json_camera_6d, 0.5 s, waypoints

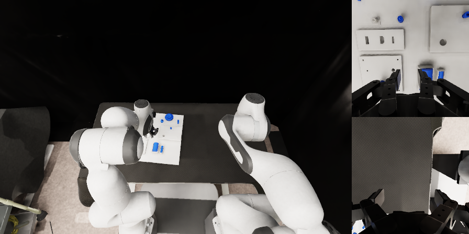R 292 124 1004, -1 60 80, -1 80 -60, 85. L -171 117 1260, 0 56 83, 100 8 -5, 30. Camera 1202, 0 -57 -82
{"right": {"position": [0.292, 0.124, 1.004], "rotation": [1.000, 0.015, -0.003, -0.014, 0.802, -0.597], "gripper": 0.085}, "left": {"position": [-0.171, 0.117, 1.260], "rotation": [0.095, -0.823, 0.560, 0.995, 0.080, -0.052], "gripper": 0.030}}

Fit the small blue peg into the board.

{"right": {"position": [0.292, 0.124, 1.004], "rotation": [1.000, 0.015, -0.003, -0.014, 0.802, -0.597], "gripper": 0.085}, "left": {"position": [-0.052, 0.058, 1.328], "rotation": [0.101, -0.816, 0.569, 0.995, 0.082, -0.058], "gripper": 0.030}}
